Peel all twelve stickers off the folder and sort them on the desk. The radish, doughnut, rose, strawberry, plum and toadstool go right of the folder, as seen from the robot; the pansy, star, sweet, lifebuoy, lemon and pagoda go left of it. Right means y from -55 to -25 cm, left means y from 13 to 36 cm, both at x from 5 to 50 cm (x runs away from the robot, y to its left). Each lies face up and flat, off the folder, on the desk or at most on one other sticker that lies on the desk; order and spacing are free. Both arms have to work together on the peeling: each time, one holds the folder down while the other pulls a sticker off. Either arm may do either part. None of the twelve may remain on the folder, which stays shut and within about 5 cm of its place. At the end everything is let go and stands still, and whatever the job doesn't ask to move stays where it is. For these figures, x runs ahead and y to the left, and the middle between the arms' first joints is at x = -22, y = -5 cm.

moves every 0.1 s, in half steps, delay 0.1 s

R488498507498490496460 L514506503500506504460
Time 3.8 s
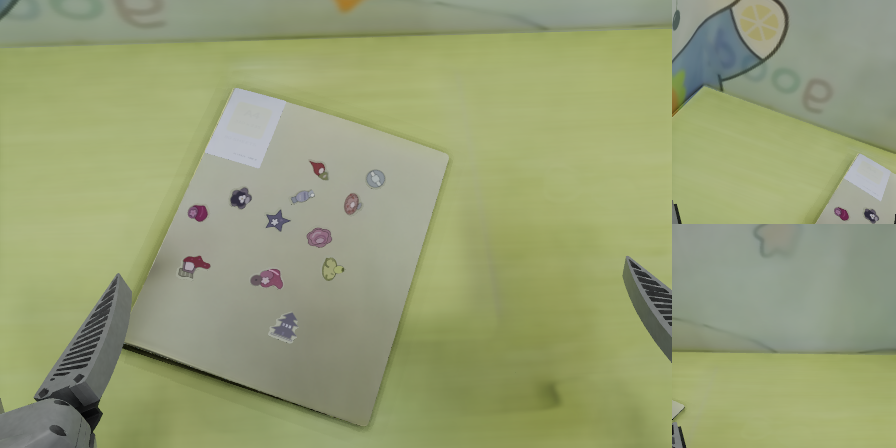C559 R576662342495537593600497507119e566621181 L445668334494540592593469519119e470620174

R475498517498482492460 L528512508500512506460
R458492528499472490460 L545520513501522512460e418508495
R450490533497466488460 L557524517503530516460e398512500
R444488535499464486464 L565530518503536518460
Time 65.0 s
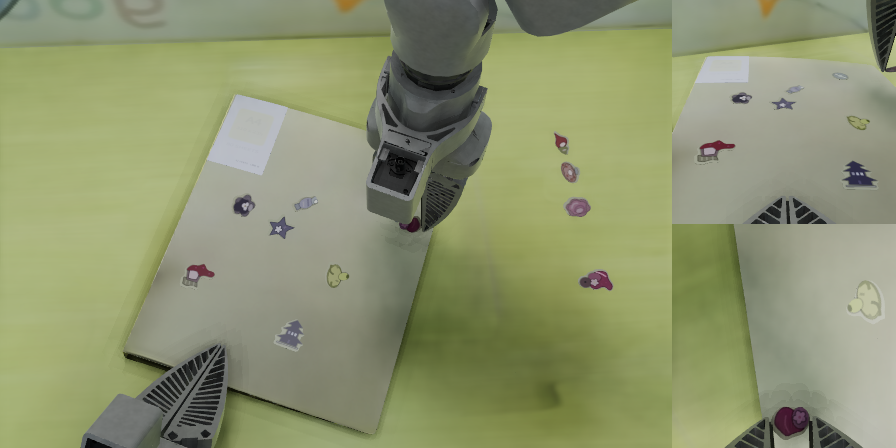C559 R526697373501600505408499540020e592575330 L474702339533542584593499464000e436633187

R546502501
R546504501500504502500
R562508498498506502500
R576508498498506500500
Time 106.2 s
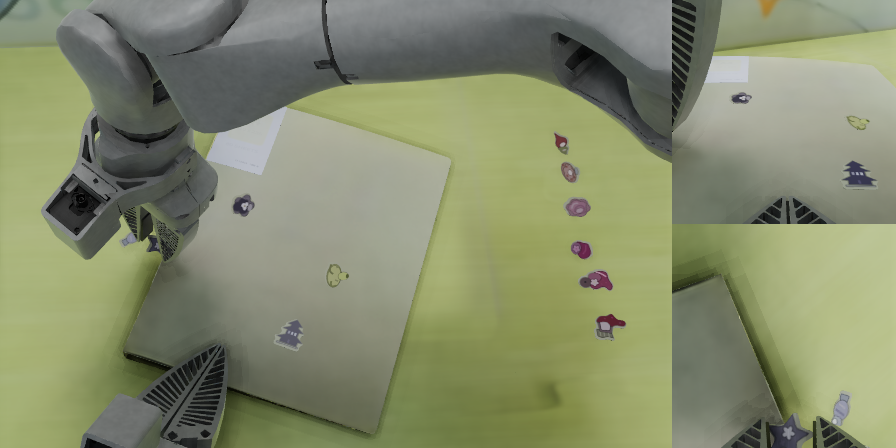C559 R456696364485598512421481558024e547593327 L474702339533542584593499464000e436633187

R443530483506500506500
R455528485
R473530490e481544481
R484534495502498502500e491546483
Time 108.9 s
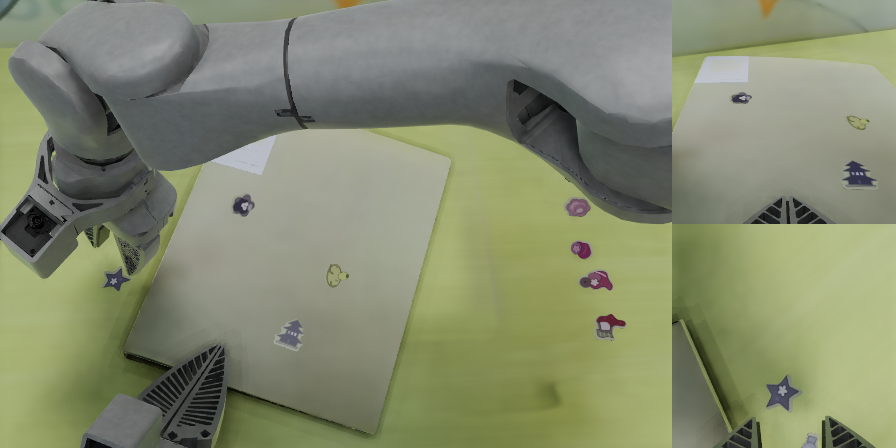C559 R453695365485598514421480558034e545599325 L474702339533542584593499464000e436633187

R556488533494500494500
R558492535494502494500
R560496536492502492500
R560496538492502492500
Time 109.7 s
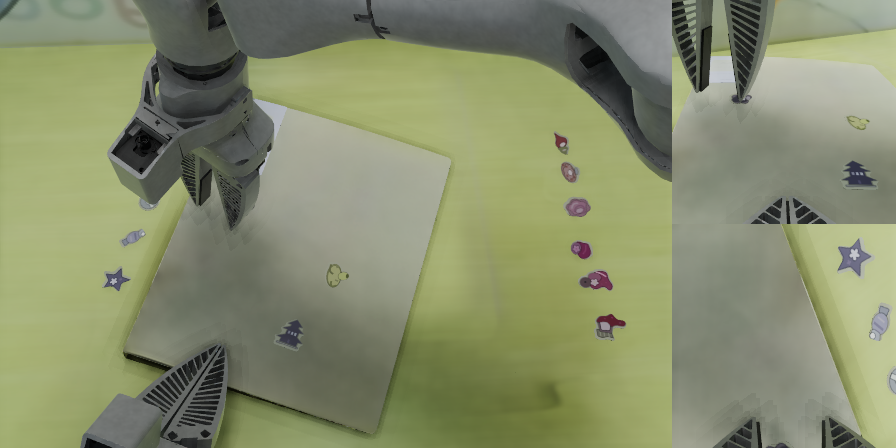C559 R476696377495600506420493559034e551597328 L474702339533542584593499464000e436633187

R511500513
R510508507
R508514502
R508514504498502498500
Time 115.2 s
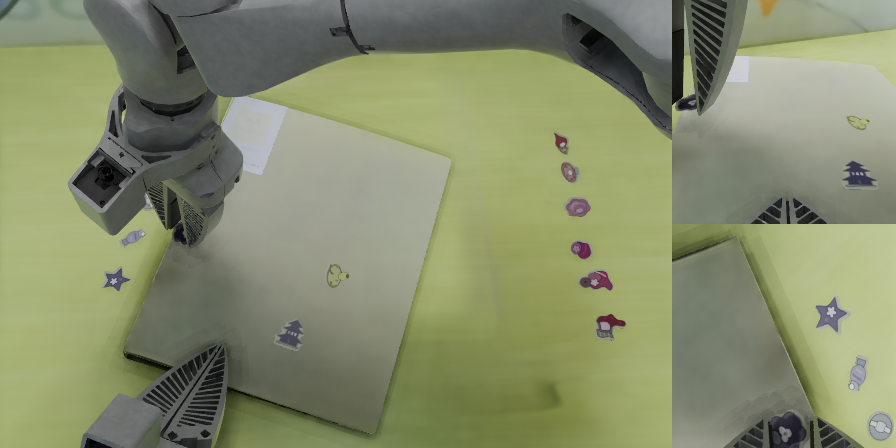C559 R463695366488599509423485562021e549589328 L474702339533542584593499464000e436633187

R445504453506502508500
R443510449504504508500
R447512449504504508500e479532487
R447520451504504508500e479544485
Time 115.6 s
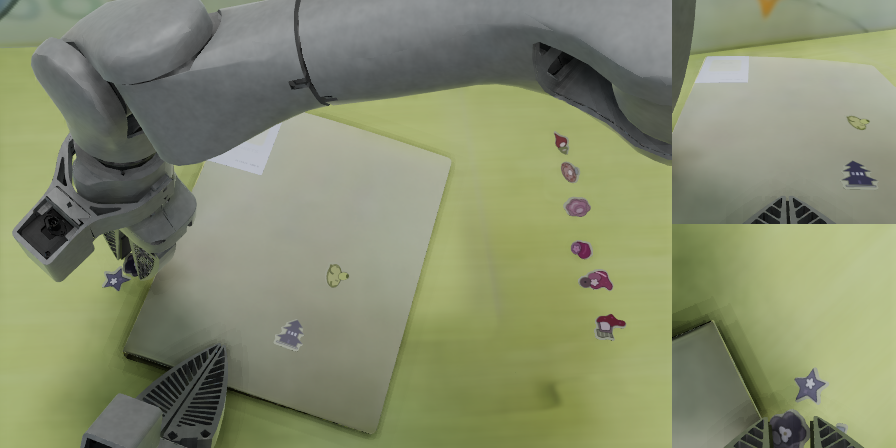C559 R452695358483598513425478563021e545592327 L474702339533542584593499464000e436633187

R455532453504504508500
R460530460502502506500
R474530472502502504500
R483530487
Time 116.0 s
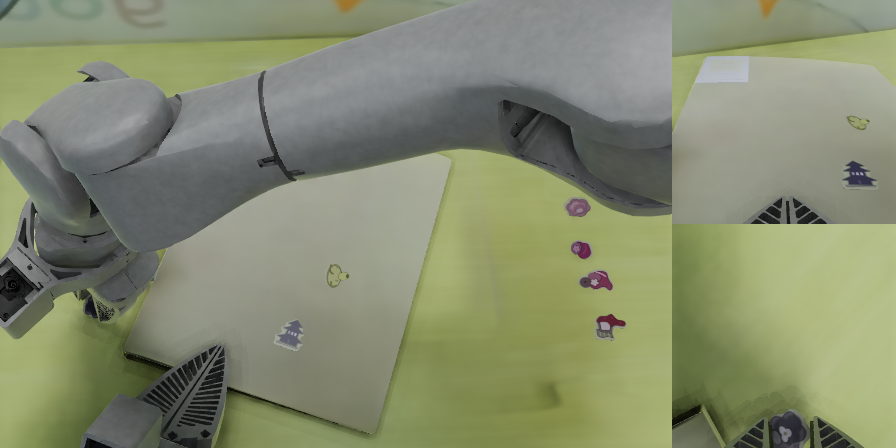C559 R444701351479596516428474564021e542598324 L474702339533542584593499464000e436633187

R492522494
R498510498500500500514e502524494
R500500500500500500511e506520498
R504496496498502500506
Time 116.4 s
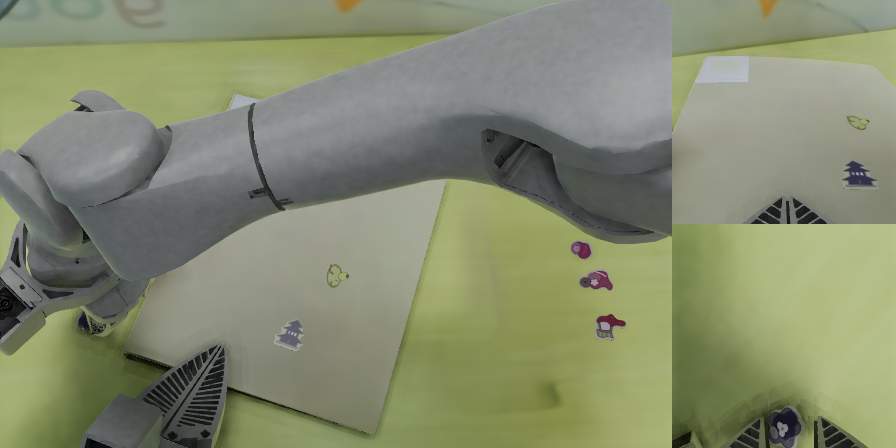C559 R443703350478596516428473564031e541601323 L474702339533542584593499464000e436633187

R502486498
R500468502
R500454504
R502470504
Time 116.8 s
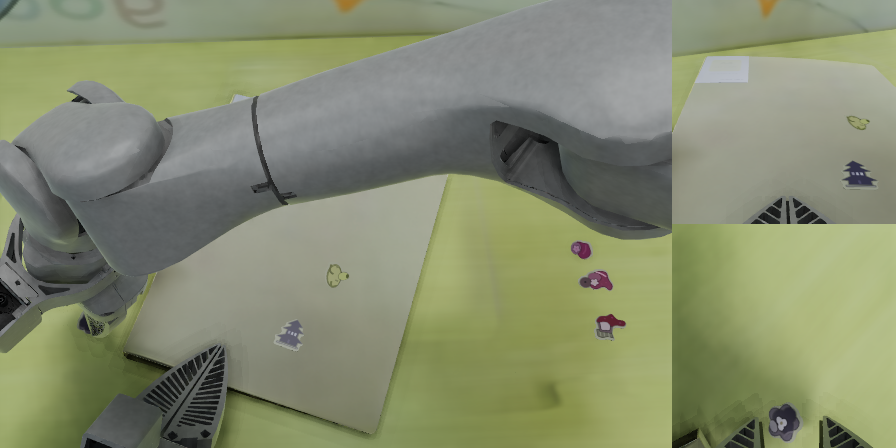C559 R443698349478596516428473564031e541600323 L474702339533542584593499464000e436633187

R504490504e506504502
R502498500e506508500
hold
hold
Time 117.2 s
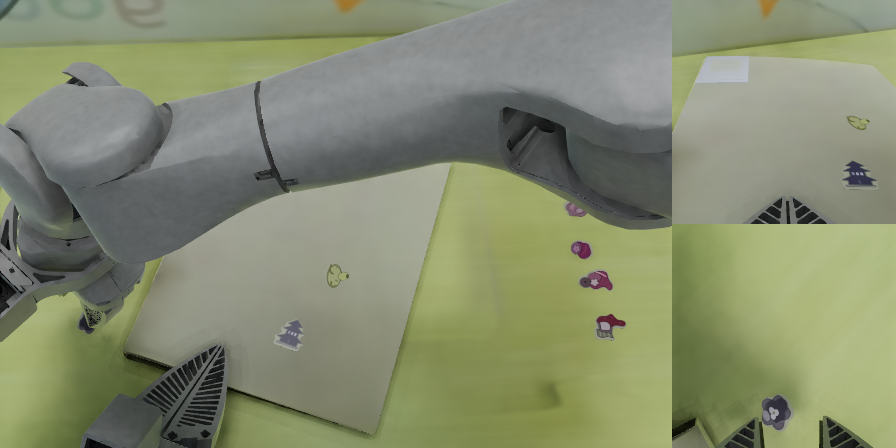C559 R443696350478596516428473564031e543599324 L474702339533542584593499464000e436633187

hold
R522494507
R543488517498498498500
R560486528498498496500
R568486528496498496500
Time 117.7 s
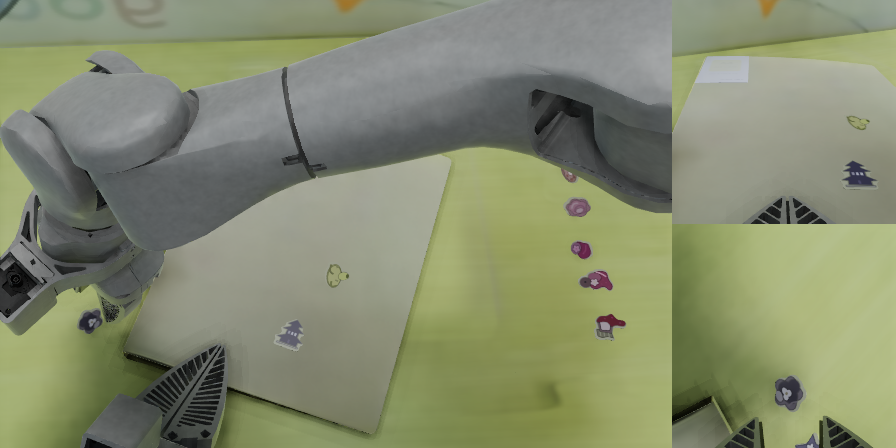C559 R450695352479597515427475563031e548597327 L474702339533542584593499464000e436633187

R571490524496498494500
R571492524496496494500
R573494520496496496500e559492515
R575496520496498496500e561494514
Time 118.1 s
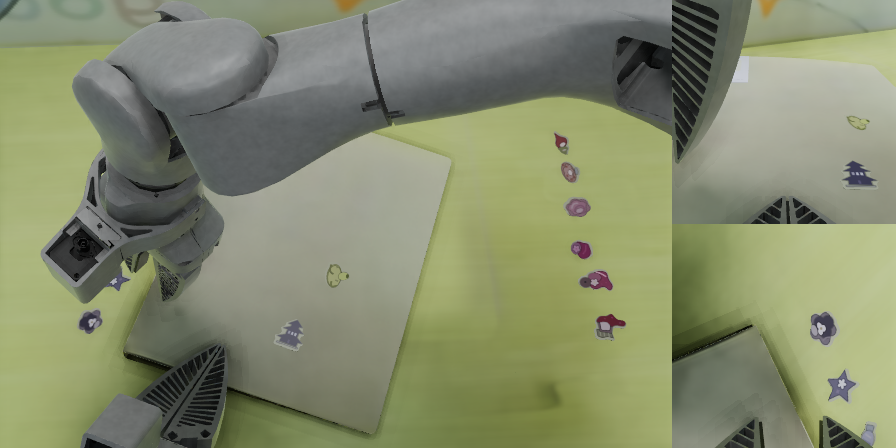C559 R464694356483598511425480562031e558594330 L474702339533542584593499464000e436633187

R573498518496498496500
R575500518496496494500
R577500521498496494500
R575502520498498496500
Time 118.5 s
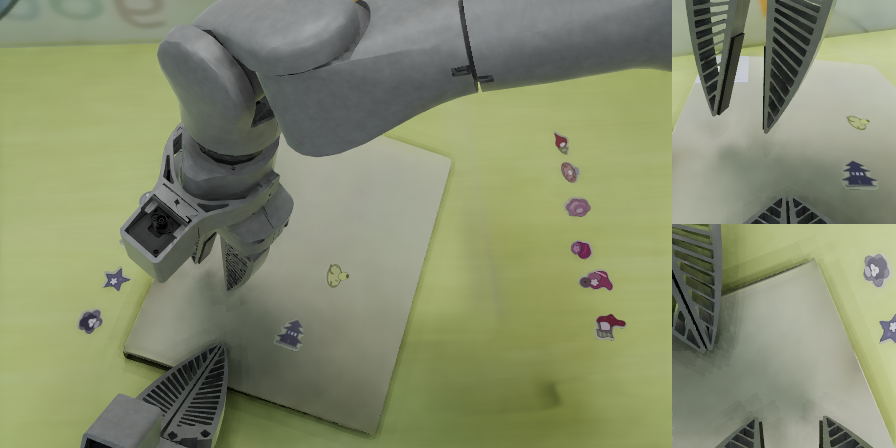C559 R478694359486599508423484561031e570592332 L474702339533542584593499464000e436633187

R575506516496498496500
R575506516496498494500
R569510514498496494500
R559512511
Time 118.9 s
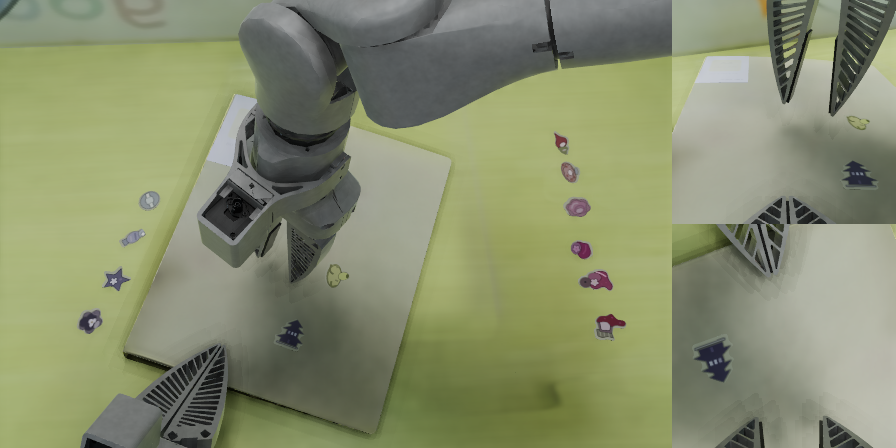C559 R493696361490599505421488560031e580590332 L474702339533542584593499464000e436633187

R550512509498498498500
R537510510498498498500
R526506508
R520510505
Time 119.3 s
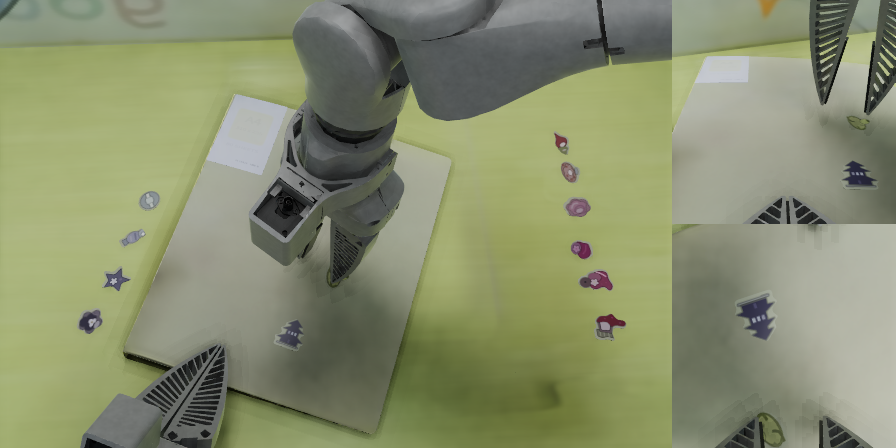C559 R500698362491599504420490560031e585590331 L474702339533542584593499464000e436633187

R516514501500498498500
R512514501e500494500
R508514498e498494502
R504508502
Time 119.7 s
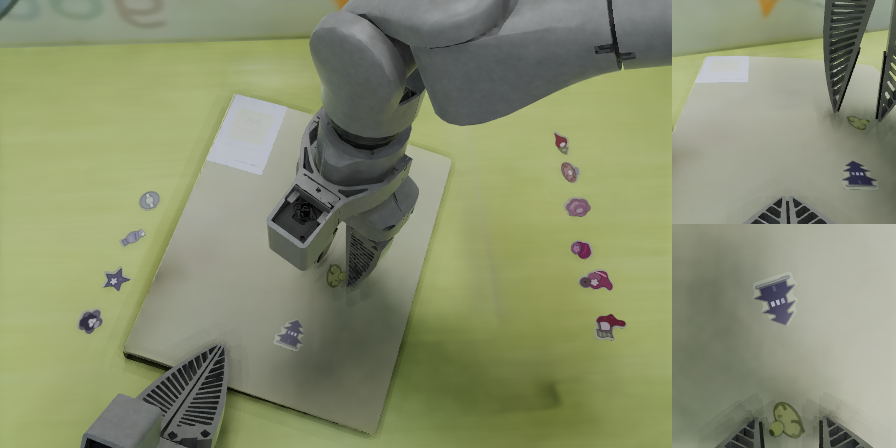C559 R503701362492600504420491559031e586590331 L474702339533542584593499464000e436633187

R504506500
R502508500
R500510500
R500510500
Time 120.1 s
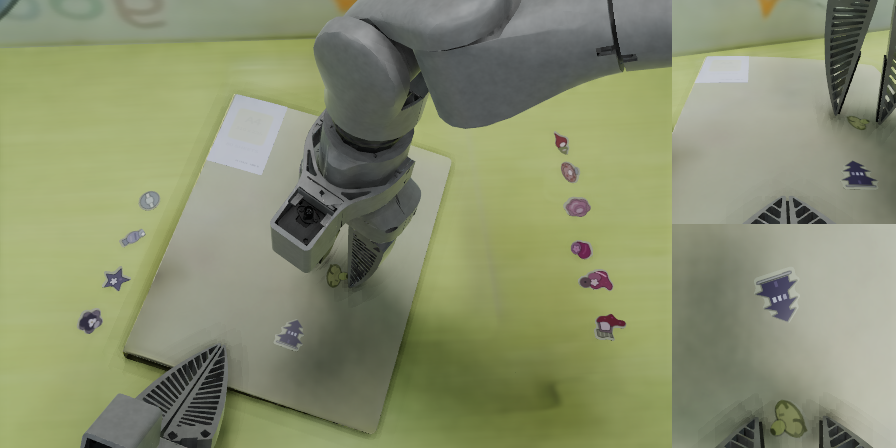C559 R504702362492600504420491559031e586590331 L474702339533542584593499464000e436633187

R500510500
R500506500
R500504500
hold
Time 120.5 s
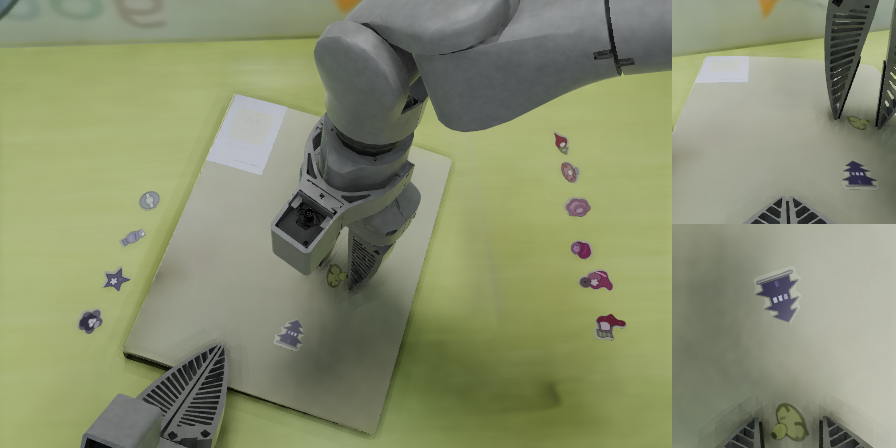C559 R503703362492600504420491559031e586590331 L474702339533542584593499464000e436633187

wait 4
R500502500500500498495
R500502500500500498495
R500502500500500500493
R500498502500500500493
R502496502500500500493
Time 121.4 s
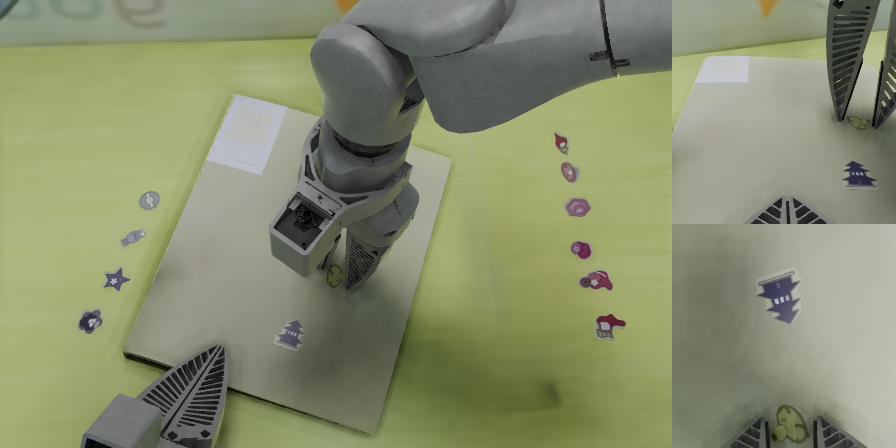C559 R503703362492600504420492559023e586590331 L474702339533542584593499464000e436633187

R502496500500500500493
R502496500500500500495
R502498500500500500495
R502490500500500500507
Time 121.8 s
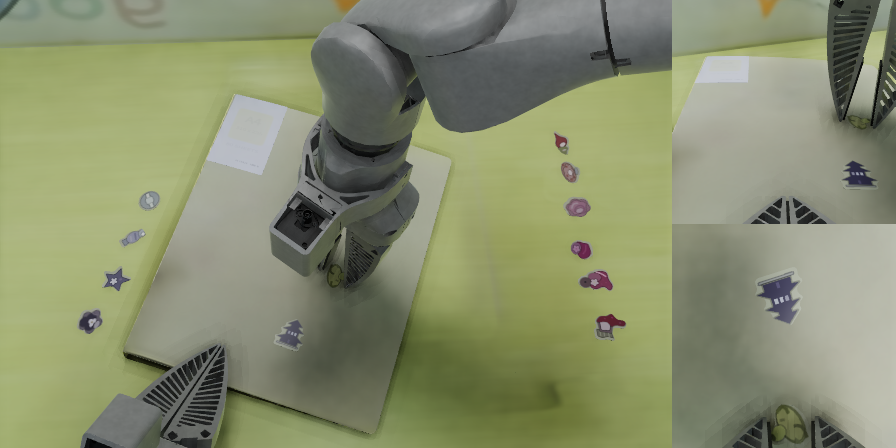C559 R503703362492600504420491559023e586590331 L474702339533542584593499464000e436633187

R504484500
R504474500
R502464500
R500474500
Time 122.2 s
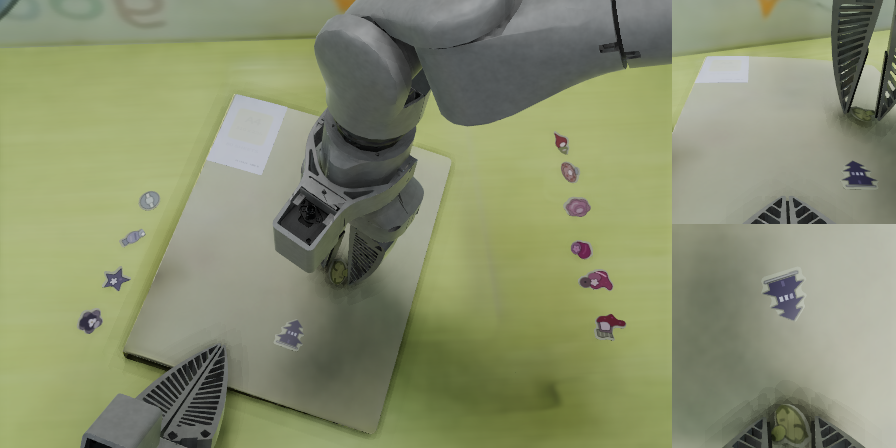C559 R504700362492600504419492558023e587589331 L474702339533542584593499464000e436633187

R500488502
R500494500
R500496500
R500496500
R498496500
R498496500
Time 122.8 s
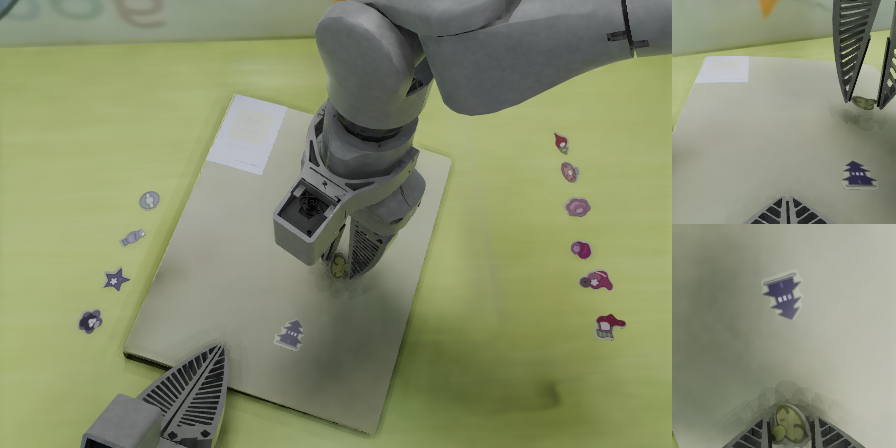C559 R504698362492600504419492559023e587587331 L474702339533542584593499464000e436633187

hold
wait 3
R476498501502502502500
R454494499502502504500
R436498496504500506500
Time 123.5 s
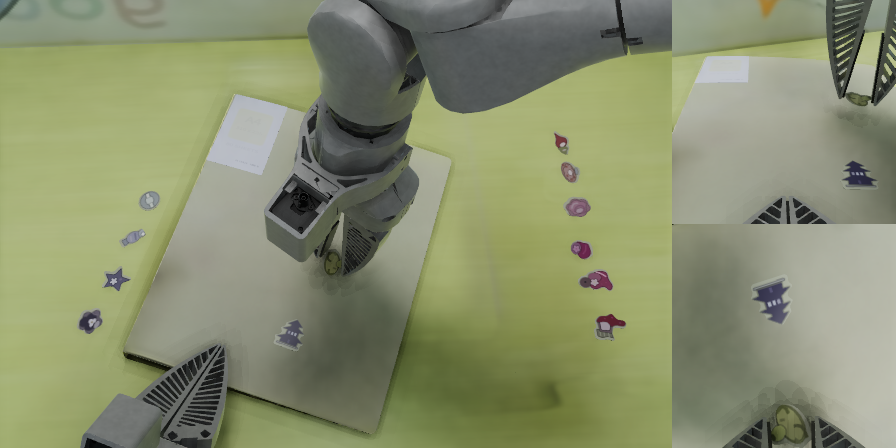C559 R500696362491599505420490560023e585587332 L474702339533542584593499464000e436633187

R428500494506498508500
R428500492506498508500
R428502490506500506500
R427502488506500506500
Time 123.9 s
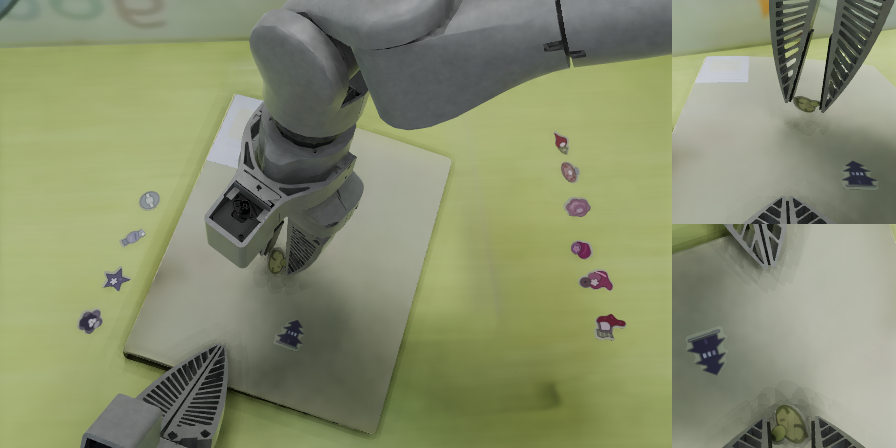C559 R488695362486599508421484559023e578589332 L474702339533542584593499464000e436633187

R425502486504500508500
R425504486504500508500
R425506486506500508500
R425506486506500506500e452534491
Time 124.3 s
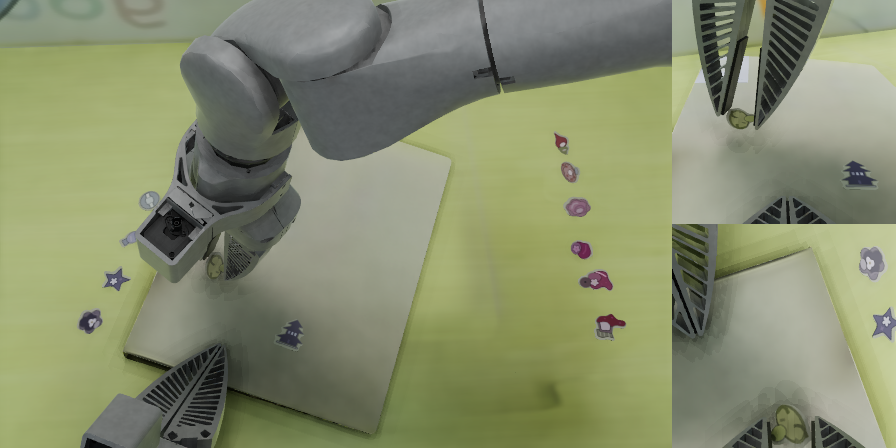C559 R473695360481597512422478558023e569592332 L474702339533542584593499464000e436633187

R425506486506500506500e453536489
R427512480504498506500
R425510482506498508500
R425508484508500508500
